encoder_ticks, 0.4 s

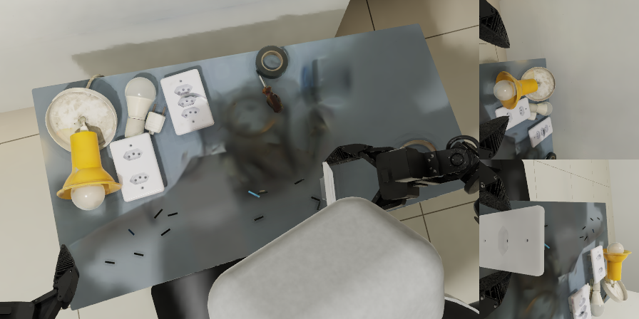R joints 31 -45 5 -116 -3 3 53, 236 -143 68, 15 78 -60, 98 -20 0, 80. L joints 55 6 48 -161 28 48 -34, 274 328 255, 80 -24 -55, -27 -96 2, 92. Camera 151 47 1141, 17 -5 -98, -30 -96 0
2399,1541,2110,730,2012,2080,2650,80,2679,2118,2597,220,2366,2591,1666,92

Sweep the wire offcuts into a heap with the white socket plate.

2389,1571,2119,838,1983,1943,2667,60,2679,2118,2597,220,2366,2591,1666,92
